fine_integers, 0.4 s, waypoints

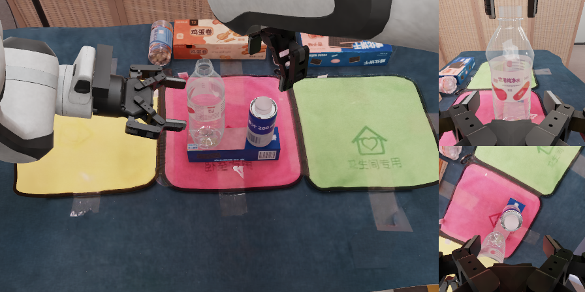R 482 -68 263, 0 0 -100, -88 -47 0, 85. L 484 82 168, 2 -97 -26, -100 -1 -1, 85. Camera -1 31 813, 52 -2 -85, -4 -100 0
48206,-6825,26311,26888,-16171,-32,8499,48377,8183,16776,14060,-13992,10923,8496

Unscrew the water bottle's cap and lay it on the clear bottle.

48181,-6888,29048,26884,-16136,-85,8500,48268,11126,20002,14053,-14005,10871,8492
